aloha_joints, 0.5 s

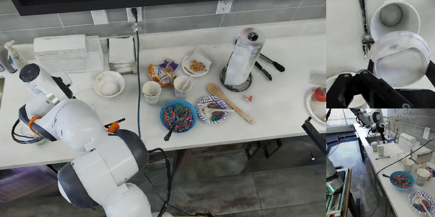R joints 11 11 25 -117 -17 135 51, 519 335 178, 17 -2 -98, 11 99 0, 76. Camera -56 -68 1268, 46 -1 -89, 0 -100 1
[0.188, 0.193, 0.433, -2.040, -0.293, 2.351, 0.897, 0.86]

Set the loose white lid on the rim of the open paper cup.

[0.192, 0.178, 0.445, -2.114, -0.308, 2.404, 0.934, 0.72]
